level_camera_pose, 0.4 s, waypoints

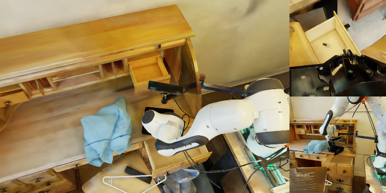R 165 1191 424, 44 89 -8, -22 2 -98, 13. Camera 1411, 0 85 53, 100 0 0
R541798356544589492478502402013

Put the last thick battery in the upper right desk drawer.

R567820363518598491449501414000
